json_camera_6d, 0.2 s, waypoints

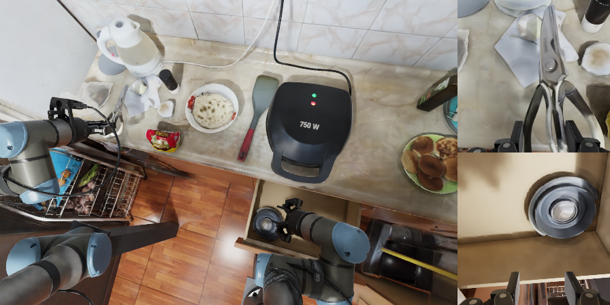R 173 218 771, -30 8 95, -36 91 -19, 48. L -425 -98 771, 21 -25 95, 97 16 -17, 44. Camera 814, -13 -25 -96
{"right": {"position": [0.173, 0.218, 0.771], "rotation": [0.880, 0.405, 0.248, -0.365, 0.911, -0.194], "gripper": 0.048}, "left": {"position": [-0.425, -0.098, 0.771], "rotation": [0.111, -0.956, -0.272, 0.972, 0.162, -0.172], "gripper": 0.044}}

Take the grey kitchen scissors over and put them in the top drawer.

{"right": {"position": [0.171, 0.214, 0.756], "rotation": [0.884, 0.401, 0.239, -0.362, 0.912, -0.192], "gripper": 0.048}, "left": {"position": [-0.421, -0.094, 0.761], "rotation": [0.102, -0.954, -0.281, 0.974, 0.153, -0.167], "gripper": 0.004}}
